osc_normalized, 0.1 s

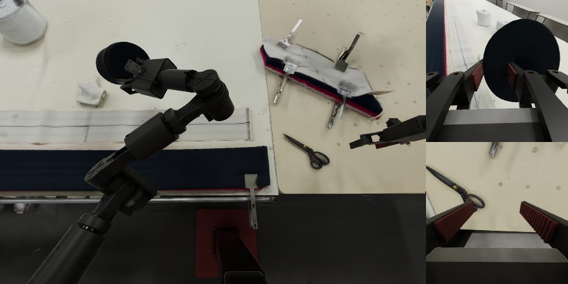R 443 -436 134, 0 2 -100, 1 -100 -2, 86. L 652 400 257, 43 75 -50, 90 -42 13, 39. Camera 281 125 742, 29 -2 -96, -1 -100 2

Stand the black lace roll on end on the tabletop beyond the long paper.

[0.000, 0.000, 0.000, 0.000, 0.000, 0.000, -1.00, 0.072, 0.130, -0.088, -0.125, 0.078, 0.064, 1.00]
